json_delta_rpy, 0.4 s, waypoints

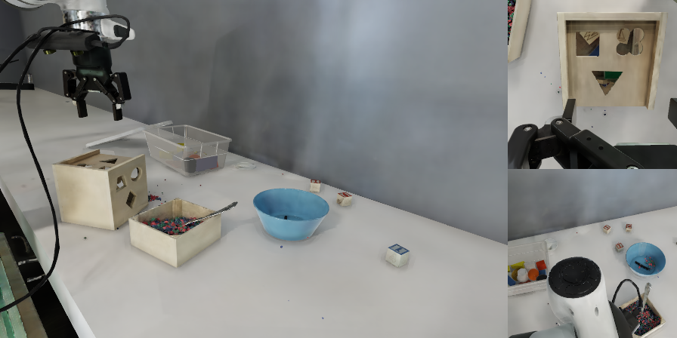R 305 2 232, 3 1 -100, -55 84 0, 88. Camera 66 -736 362, 67 67 -32, 71 -70 5

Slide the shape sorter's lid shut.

{"done": true}
